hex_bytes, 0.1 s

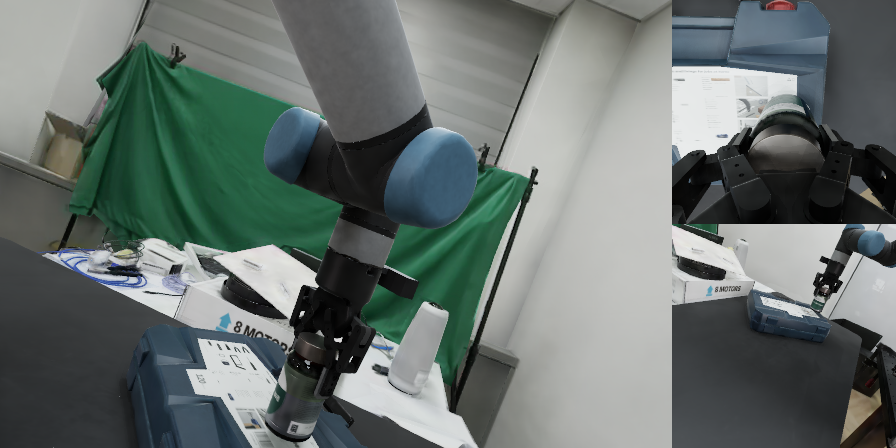R 42 198 488, -1 100 -1, 59 0 -81, 60. Camera 385, 1 3 100, 93 -36 0

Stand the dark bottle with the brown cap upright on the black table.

6B17A57FE800800800C1D
